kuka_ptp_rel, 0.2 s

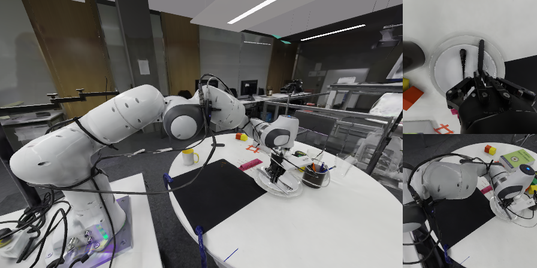R joints -16 64 7 -57 -6 120 -90, 759 -167 43, -1 1 -100, -98 19 1, 14. Camera 171 -494 538, 43 82 -37, 88 -47 -3

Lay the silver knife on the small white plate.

PTP_REL {A1 -0.03, A2 -0.03, A3 0.07, A4 -0.01, A5 -0.03, A6 0.05, A7 0.02}
GRIP(0.0)
